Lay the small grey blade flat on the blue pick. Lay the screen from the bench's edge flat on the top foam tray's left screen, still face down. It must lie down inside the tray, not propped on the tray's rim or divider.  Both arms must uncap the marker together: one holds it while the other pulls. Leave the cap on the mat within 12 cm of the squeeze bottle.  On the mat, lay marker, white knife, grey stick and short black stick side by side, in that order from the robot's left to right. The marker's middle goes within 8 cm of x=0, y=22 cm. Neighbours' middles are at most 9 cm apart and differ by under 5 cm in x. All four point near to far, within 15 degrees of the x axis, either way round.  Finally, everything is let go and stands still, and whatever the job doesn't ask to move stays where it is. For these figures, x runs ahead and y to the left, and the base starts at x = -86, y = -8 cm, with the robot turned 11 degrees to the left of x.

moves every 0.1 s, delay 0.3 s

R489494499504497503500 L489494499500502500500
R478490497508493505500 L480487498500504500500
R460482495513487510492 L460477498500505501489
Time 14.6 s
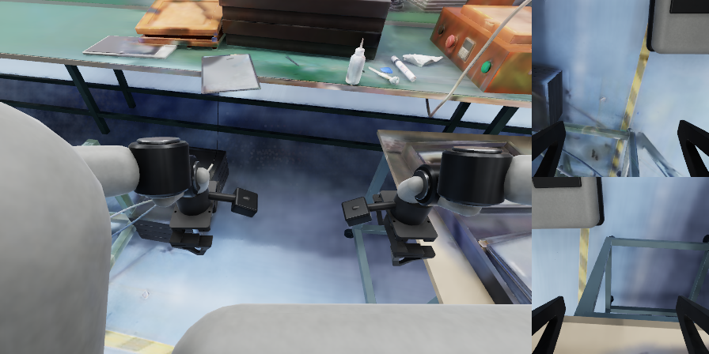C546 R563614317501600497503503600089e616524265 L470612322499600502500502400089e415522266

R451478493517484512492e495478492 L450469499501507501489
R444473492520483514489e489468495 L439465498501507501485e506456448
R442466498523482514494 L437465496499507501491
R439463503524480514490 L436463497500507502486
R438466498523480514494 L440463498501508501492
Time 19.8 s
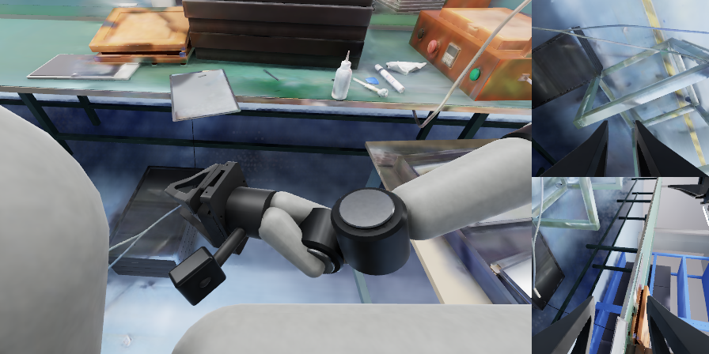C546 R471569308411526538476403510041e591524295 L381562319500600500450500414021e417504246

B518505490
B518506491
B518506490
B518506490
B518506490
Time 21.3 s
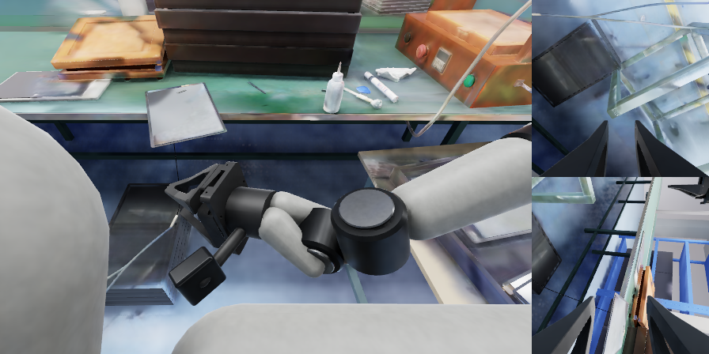C546 R473567306411526538476403510041e593521293 L384559317500600500449500414021e418501245

B518506490
B518506491
B518506491
B518506490
B518506490
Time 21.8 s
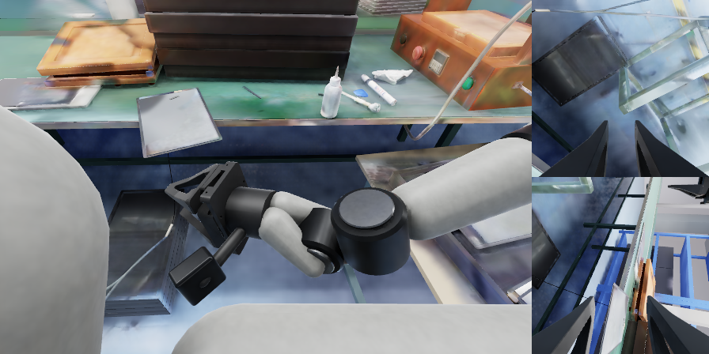C545 R469570310411526537476403510041e589524298 L379562321500600500450500413021e414504248

B518506490
B518506490
B518506490
B518506490
B518505491
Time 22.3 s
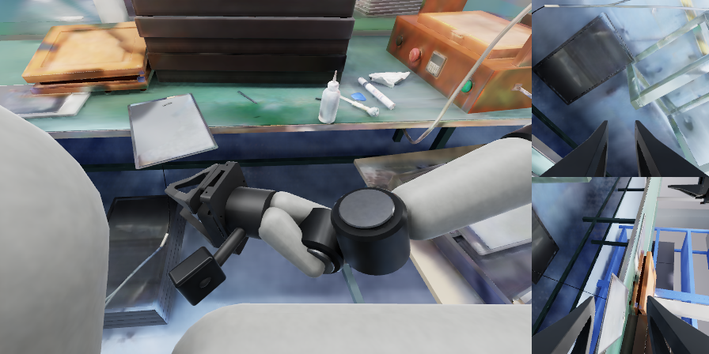C546 R471567307411526537476403510041e591522294 L381560317500600500450500414021e417502245

B518505491
B518505490
B518506490
B518506490
B518506490
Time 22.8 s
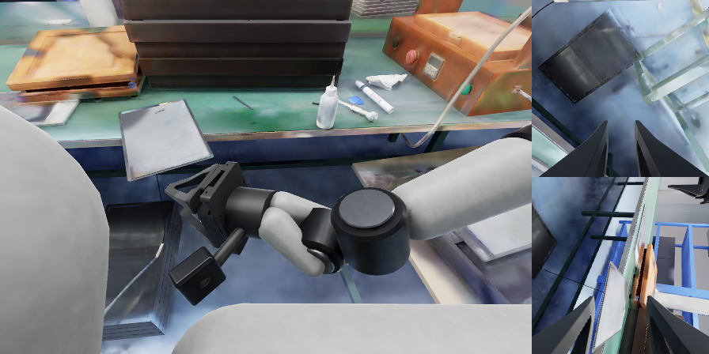C546 R469570308411526537476403510041e589524296 L379562319500600500450500413021e415504246

B518506490
B518506490
B518506491
B518506491
B518505490
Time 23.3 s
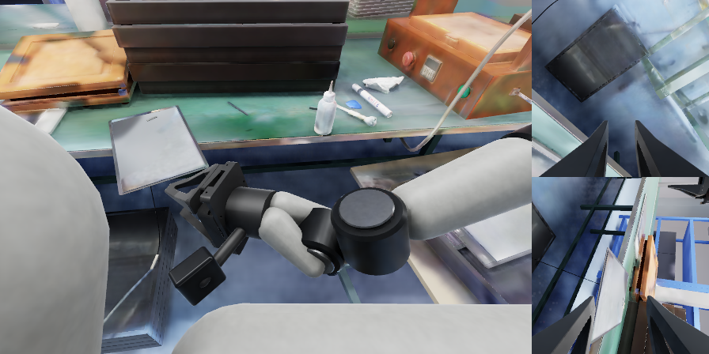C547 R472573311411526538476403510041e592528297 L382565321500600500449500414021e417507249

B518505490
B518505490
B518505490
B518505490
B518505490
